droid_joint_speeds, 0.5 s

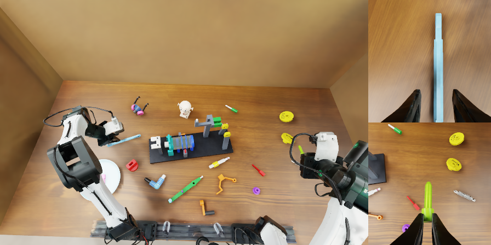R joints -36 60 81 -75 -17 -29, 221 -342 309, 62 -6 -78, -4 -100 5, 11. L joints 31 125 95 -64 28 100, 389 376 58, 20 -45 -87, -93 -37 -2, 33. Camera 12 40 895, 49 1 -87, 3 -100 0

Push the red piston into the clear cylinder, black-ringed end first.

[0.00, 0.00, 0.00, 0.00, 0.00, 0.00, 1.00, -0.04, 0.03, -0.09, 0.14, 0.02, -0.05, 0.65]
